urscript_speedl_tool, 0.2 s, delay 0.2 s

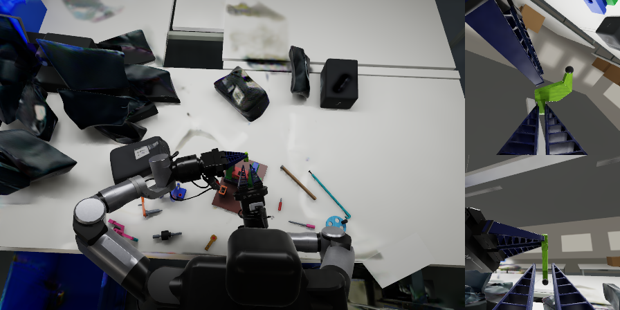R 69 962 345, -18 -57 80, 97 1 22, 24. L 55 924 372, 98 3 22, -20 50 84, 10. Camera 1298, 2 93 38, 100 -2 0

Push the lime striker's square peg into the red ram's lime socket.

speedl(in_tool([-0.001, -0.004, 0.019, 0.02, -0.03, 0.01]), a=5) # right
rq_move(255) # right
speedl(in_tool([0.000, 0.000, 0.000, 0.00, 0.00, 0.00]), a=5) # left
rq_move(255) # left
